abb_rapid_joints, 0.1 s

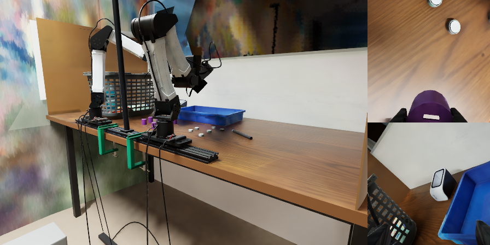R joints 8 71 19 52 -31 44, 334 -116 235, 78 62 0, 46 -57 -68, 56. L joints -38 94 67 -41 25 -9, 247 -29 137, 0 -53 -85, -56 -70 44, 26. Camera -519 -792 242, 74 64 -20, 66 -75 0
T_ROB_R: MoveAbsJ [7.8,71.2,18.6,52.4,-30.7,44.0], vmax, fine, tool0;
T_ROB_R: g_MoveTo 56.4;
T_ROB_L: MoveAbsJ [-37.7,94.0,66.6,-41.1,25.4,-9.3], vmax, fine, tool0;
T_ROB_L: g_MoveTo 26.4;

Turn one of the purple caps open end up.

T_ROB_R: MoveAbsJ [8.0,75.1,18.3,57.8,-35.5,49.8], vmax, fine, tool0;
T_ROB_R: g_MoveTo 55.0;
T_ROB_L: MoveAbsJ [-31.2,98.4,72.8,-45.5,37.8,-12.9], vmax, fine, tool0;
T_ROB_L: g_MoveTo 20.6;
